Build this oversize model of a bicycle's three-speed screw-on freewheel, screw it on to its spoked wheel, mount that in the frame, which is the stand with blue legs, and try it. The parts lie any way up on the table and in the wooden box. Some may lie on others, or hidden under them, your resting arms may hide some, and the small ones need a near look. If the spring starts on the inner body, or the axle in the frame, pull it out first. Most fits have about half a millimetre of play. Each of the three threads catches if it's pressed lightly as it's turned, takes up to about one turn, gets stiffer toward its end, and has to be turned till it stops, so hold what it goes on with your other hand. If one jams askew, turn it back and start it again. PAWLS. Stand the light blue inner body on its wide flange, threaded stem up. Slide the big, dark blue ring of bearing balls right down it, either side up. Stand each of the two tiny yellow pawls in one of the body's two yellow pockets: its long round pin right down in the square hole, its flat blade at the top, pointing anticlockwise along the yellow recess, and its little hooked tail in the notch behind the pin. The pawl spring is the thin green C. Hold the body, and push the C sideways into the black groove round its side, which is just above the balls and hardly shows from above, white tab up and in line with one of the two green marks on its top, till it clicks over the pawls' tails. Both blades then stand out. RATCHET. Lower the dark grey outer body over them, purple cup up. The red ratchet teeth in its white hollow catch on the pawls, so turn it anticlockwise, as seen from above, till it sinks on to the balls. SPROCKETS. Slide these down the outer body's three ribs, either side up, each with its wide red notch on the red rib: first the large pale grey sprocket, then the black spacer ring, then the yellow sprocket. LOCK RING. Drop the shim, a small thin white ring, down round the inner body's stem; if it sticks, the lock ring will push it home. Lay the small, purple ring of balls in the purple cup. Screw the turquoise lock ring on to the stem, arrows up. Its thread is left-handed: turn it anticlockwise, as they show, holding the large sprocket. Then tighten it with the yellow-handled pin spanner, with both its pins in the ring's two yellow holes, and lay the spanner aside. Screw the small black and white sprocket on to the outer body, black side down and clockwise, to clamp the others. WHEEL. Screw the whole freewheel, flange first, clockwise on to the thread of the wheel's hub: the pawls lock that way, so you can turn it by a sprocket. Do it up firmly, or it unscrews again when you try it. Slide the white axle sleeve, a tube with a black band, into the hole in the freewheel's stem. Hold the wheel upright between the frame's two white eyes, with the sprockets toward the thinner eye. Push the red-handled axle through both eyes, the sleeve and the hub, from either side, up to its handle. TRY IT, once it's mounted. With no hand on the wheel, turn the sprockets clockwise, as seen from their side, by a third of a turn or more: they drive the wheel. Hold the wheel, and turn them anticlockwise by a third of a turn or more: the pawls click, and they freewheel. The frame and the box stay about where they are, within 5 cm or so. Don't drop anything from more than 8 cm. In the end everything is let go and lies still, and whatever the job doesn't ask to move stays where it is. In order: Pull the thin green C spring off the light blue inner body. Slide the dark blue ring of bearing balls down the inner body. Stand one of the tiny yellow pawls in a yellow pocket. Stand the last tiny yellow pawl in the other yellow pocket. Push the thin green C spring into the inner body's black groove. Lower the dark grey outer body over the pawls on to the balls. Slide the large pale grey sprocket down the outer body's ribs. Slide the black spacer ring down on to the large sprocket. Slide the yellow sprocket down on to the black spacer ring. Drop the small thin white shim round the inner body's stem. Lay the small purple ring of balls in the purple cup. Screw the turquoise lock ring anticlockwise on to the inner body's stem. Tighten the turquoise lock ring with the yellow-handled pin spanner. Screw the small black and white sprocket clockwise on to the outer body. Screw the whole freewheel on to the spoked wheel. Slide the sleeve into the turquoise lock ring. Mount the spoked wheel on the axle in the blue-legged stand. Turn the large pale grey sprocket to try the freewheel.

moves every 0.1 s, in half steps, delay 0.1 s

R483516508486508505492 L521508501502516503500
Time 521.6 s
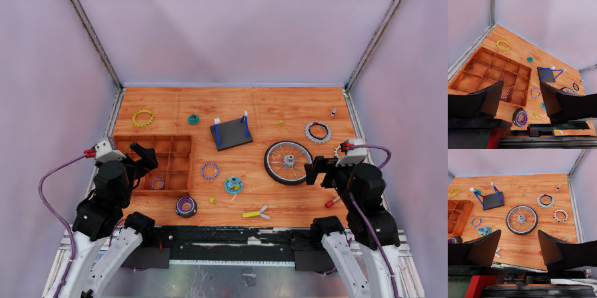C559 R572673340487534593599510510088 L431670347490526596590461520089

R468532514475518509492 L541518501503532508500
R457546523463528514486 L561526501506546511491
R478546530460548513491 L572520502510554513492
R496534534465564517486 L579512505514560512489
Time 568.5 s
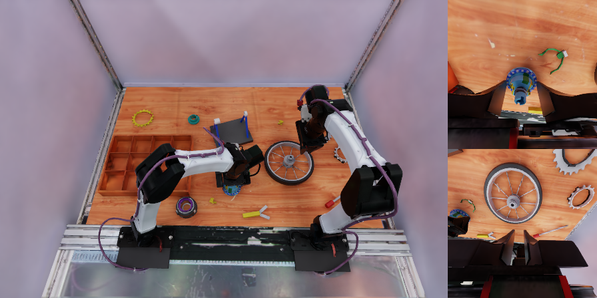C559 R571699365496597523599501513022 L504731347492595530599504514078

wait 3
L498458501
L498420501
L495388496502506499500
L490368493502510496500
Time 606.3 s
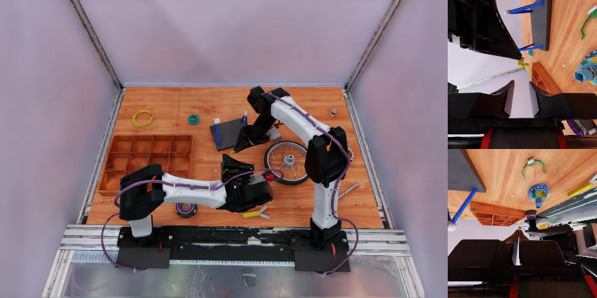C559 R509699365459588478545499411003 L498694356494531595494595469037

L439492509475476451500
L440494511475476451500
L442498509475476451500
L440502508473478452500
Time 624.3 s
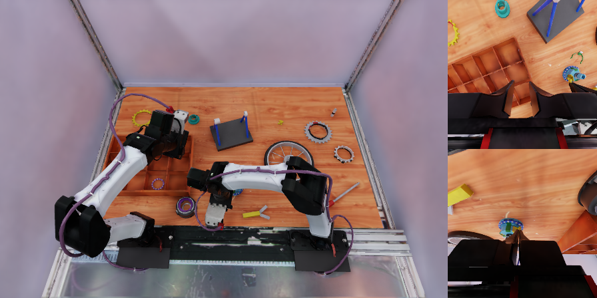C559 R499726336506599510402504519003 L457698368523578558593500464037

R498480507505498504497
R496484505
R497492502
hold
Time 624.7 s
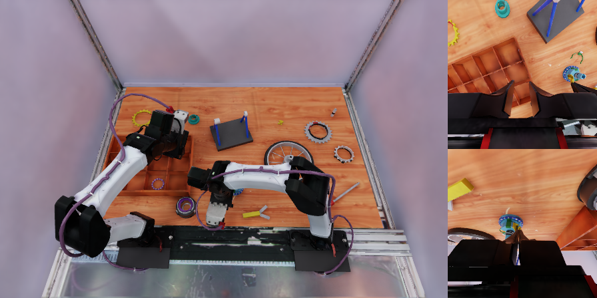C559 R499724337505599512402503518003 L457698368523578558593500464037

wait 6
R496500501
hold
R497500500
R497500500
hold
hold
hold
hold
hold
R503500500500496500497
R507502502500492500497
R512502503500490500497
R517502502499488498497
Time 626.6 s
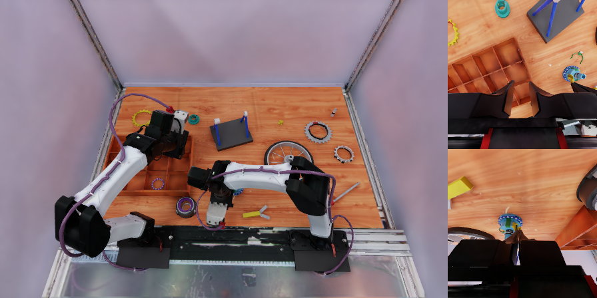C559 R499723337504599513401502516003 L457698368523578558593500464037

R523506500499490498497
R521510501499492498497
R519516498499494498497
R516520498
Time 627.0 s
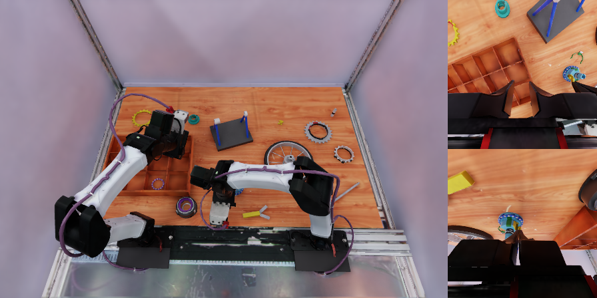C559 R500723338503599513401502512003 L457698368523578558593500464037

R513520497
R513520497
R513516497
R513514497
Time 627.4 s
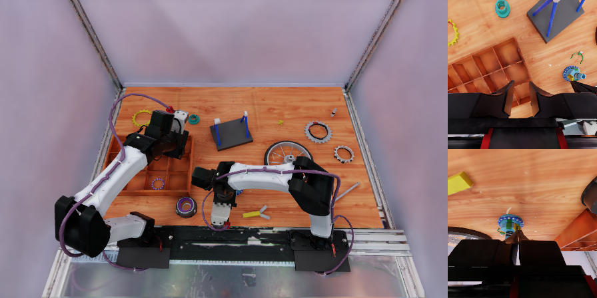C559 R500725338503599513401501510003 L457698368523578558593500464037

R513512497
R515510496
R515510496
R516510495
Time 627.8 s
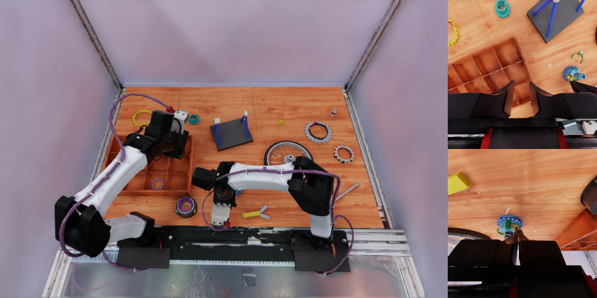C559 R500726338502599514401501510003 L457698368523578558593500464037

R515508496
R510504497
R509504498
R508504497
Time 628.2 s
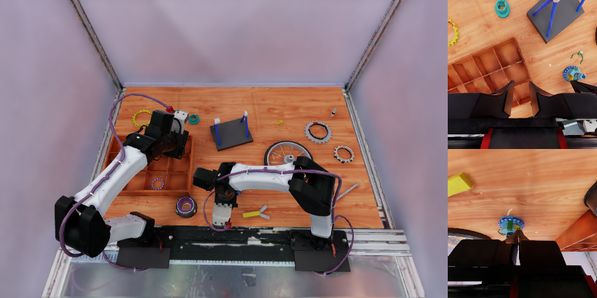C559 R501726338503599513401501510003 L457698368523578558593500464037

R505504496
R505504496
R505504496
R505504496
R505504496
R503504498
R503504498
R502504499
R502504499
R502504499
R502504499
R502504499
R502504499
R502504499
R500500500
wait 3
R500494500
R500488497
R501482494
R498478491
R498478491
R495478494
R487476503504502505497
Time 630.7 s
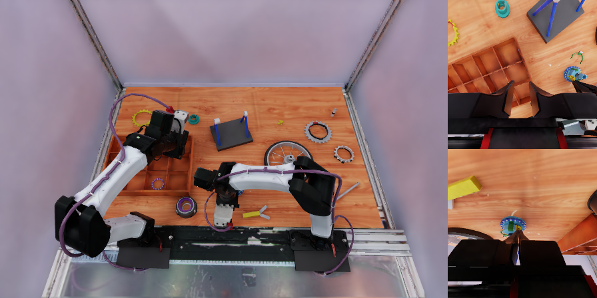C559 R503726336506599511401504510003 L457698368523578558593500464037

R484476505506502505497
R482474506508502507497
R480476507508502507497
R480478510508500507497
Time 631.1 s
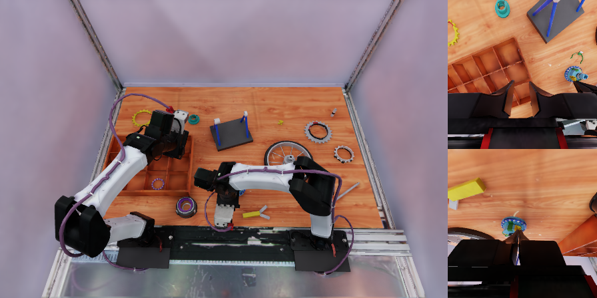C559 R504726336507599510401506511003 L457698368523578558593500464037

R483482508508500507497
R488488504505498504497
R492492503
R494492502
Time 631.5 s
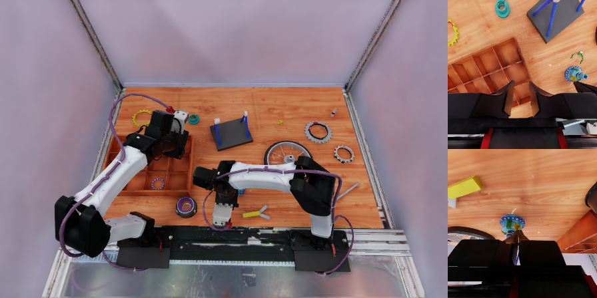C559 R503724336505599510401504512003 L457698368523578558593500464037

R497494502
hold
hold
hold
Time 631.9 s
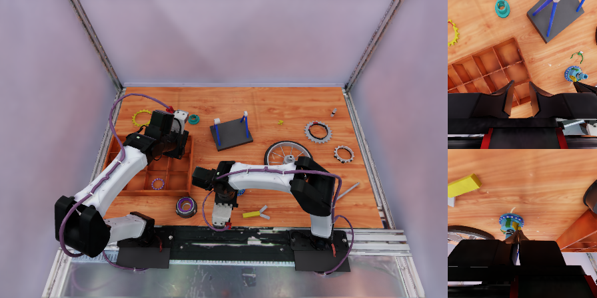C559 R502724337505599512401504511003 L457698368523578558593500464037

hold
hold
hold
hold
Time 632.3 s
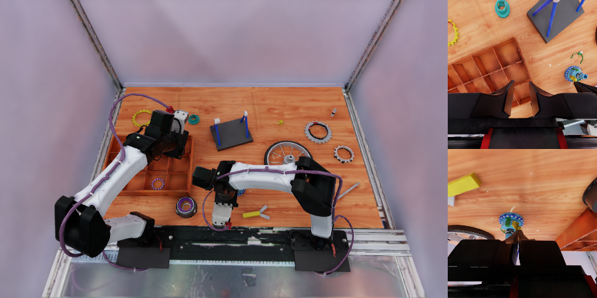C559 R502723337505599512401503511003 L457698368523578558593500464037

hold
R503502498498494501497
R508502497500488503497
R511502494500484503497
R517504492500480500497
R515506493499478498497
R515510493499478498497
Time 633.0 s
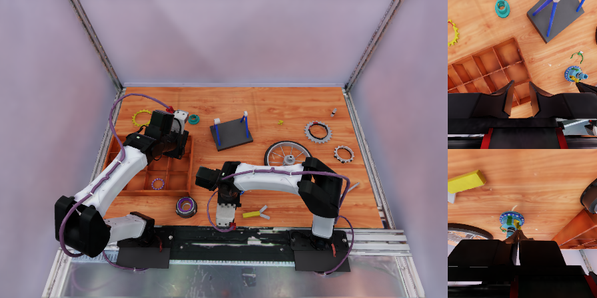C559 R503722336502599513400501504003 L457698368523578558593500464037

R512514496498482497497
R510518497496488498497
R506522498496494498497
R507526500
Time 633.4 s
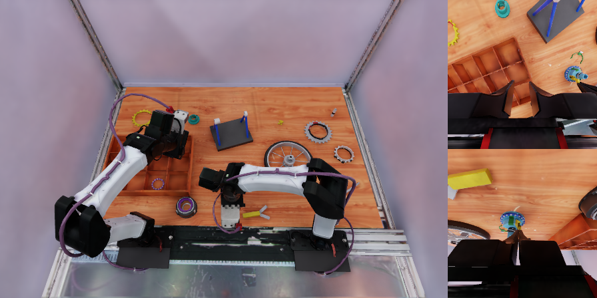C559 R504722336501599514400501496003 L457698368523578558593500464037

R507526500
R507528500
R509526498
R510524500
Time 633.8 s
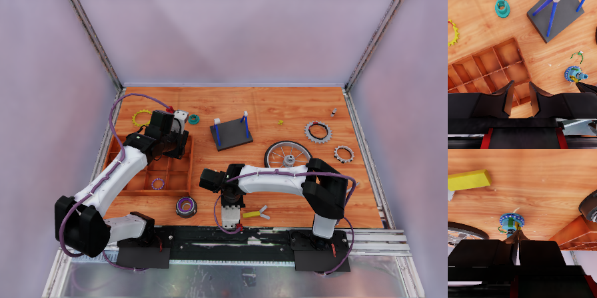C559 R504724336500599514400500495003 L457698368523578558593500464037

R510520500
R510520500
R512520499
R512520499495500496497
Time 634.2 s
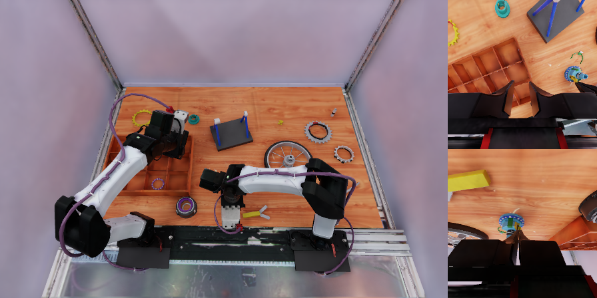C559 R504724336499599514400500495003 L457698368523578558593500464037

R509518498
R504512499
R503510500
R504510499
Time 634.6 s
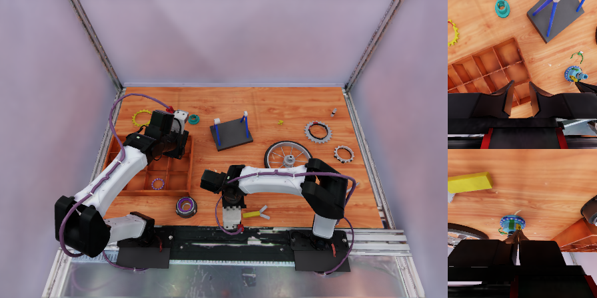C559 R505725335500599514400501494003 L457698368523578558593500464037

R500500500500500500497
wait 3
R500496500
R500492500
R499490498499502498497
R495486496496504495497
R495486496496504495497
R495488496
R500494497
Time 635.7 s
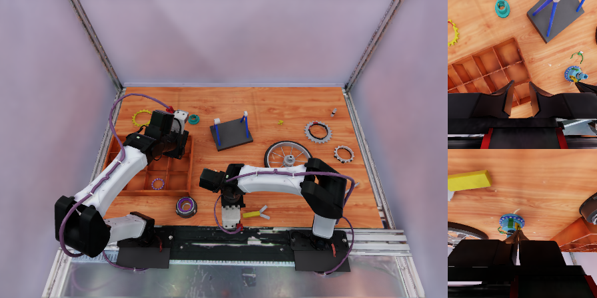C559 R504724336501599513400501494003 L457698368523578558593500464037

R502494496
R500494497
R499494498
R499494498
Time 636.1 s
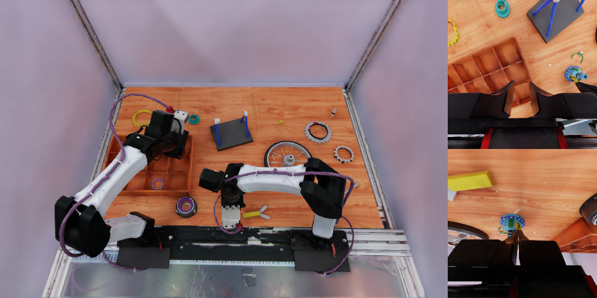C559 R504724335502599512400502495003 L457698368523578558593500464037

R497496500
hold
hold
hold
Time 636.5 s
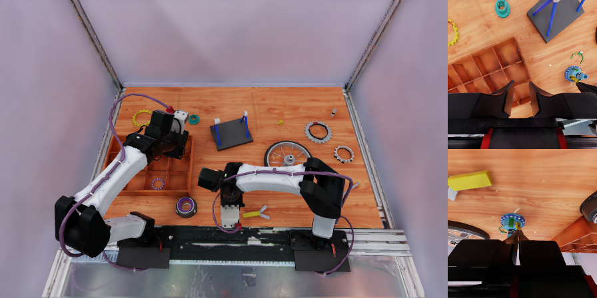C559 R504723335502599512400503496003 L457698368523578558593500464037

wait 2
R502500503501498502497
R505502506
R505506506501496502497
R505510506
R506514505
R505518504
R504520502
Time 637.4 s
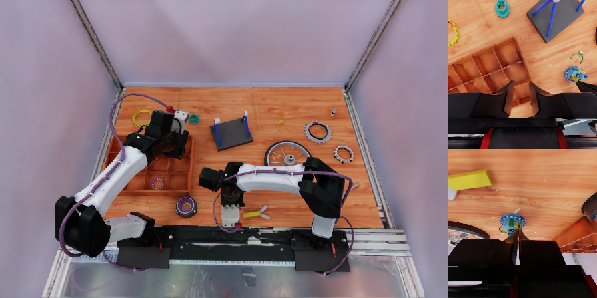C559 R505724336503599512400503496003 L457698368523578558593500464037

R502522503
R504518502
R504516502
R504512502
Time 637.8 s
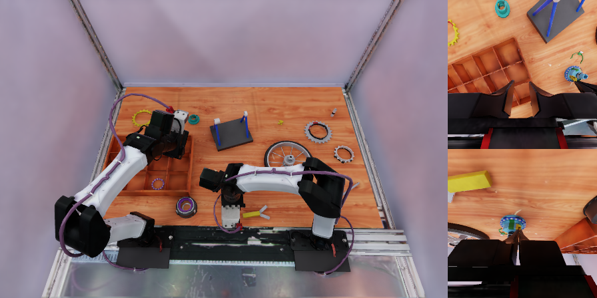C559 R505725336502599512400502496003 L457698368523578558593500464037

R504512502
R506512501
R506512501
R504510499
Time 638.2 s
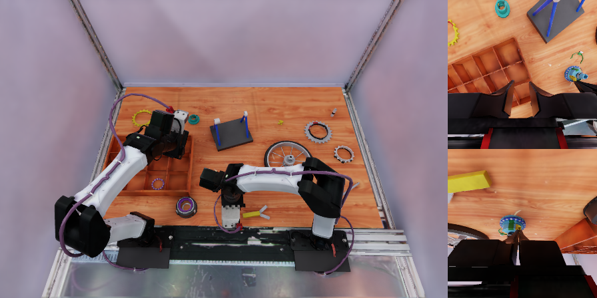C559 R505726336502599512400502496003 L457698368523578558593500464037

R501504502
hold
hold
R500500500500498500514
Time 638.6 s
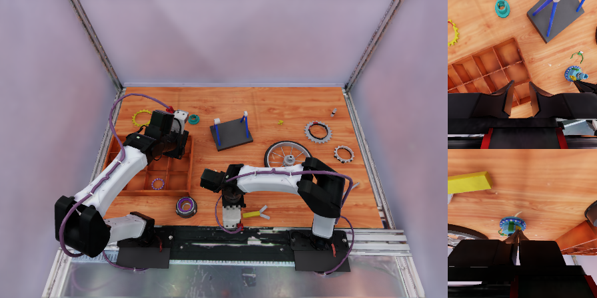C559 R505727336502599512400502495003 L457698368523578558593500464037

R500500500500500500505
R500500500500500500506
hold
R502480499
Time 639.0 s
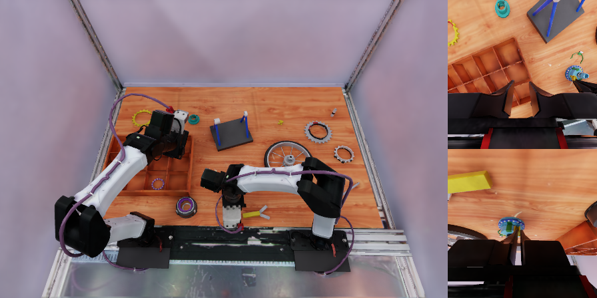C559 R505727336501599513400502494008 L457698368523578558593500464037

R502464499
R503432500500502500500
R502400506501506502500
R510404520500518507500
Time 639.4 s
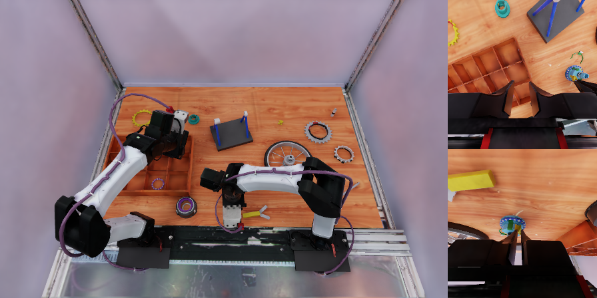C559 R505725336503599512400504494009 L457698368523578558593500464037

R523422533501532512500
R541454544497544512500
R544472547495552514500
R538478549497556515505
